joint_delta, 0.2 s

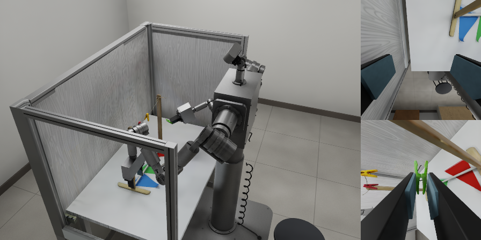R joints 102 -72 41 95 -3 -23 -83, 445 -195 292, 73 57 -37, -8 -47 -88, 14. L joints -121 -89 106 -110 -14 139 -24, 388 410 337, 0 0 -100, 0 -100 0, 82. Camera -249 1392 1484, 31 -77 -56, -93 -37 0

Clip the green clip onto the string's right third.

R550446517536549520538495
